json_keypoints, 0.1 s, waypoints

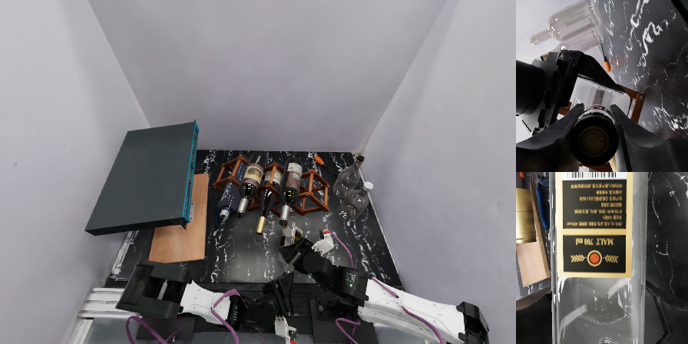R 161 -103 110, 76 37 -54, -15 -70 -70, 63. L 74 -96 114, 47 -82 -33, 7 41 -91, 26. Camera -83 27 875, 63 -1 -78, 2 -100 3
{"right": {"points": [70.1, -147.4, 174.1, 167.4, -73.9, 138.7, 154.9, -132.0, 80.9]}, "left": {"points": [17.3, 1.8, 153.5, 75.3, -86.9, 92.6, 72.3, -105.7, 134.6]}}

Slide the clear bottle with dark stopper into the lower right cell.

{"right": {"points": [77.7, -114.9, 154.7, 176.4, -46.5, 118.6, 165.4, -96.6, 67.0]}, "left": {"points": [23.7, 38.5, 129.2, 81.5, -54.0, 76.5, 78.7, -67.1, 106.8]}}
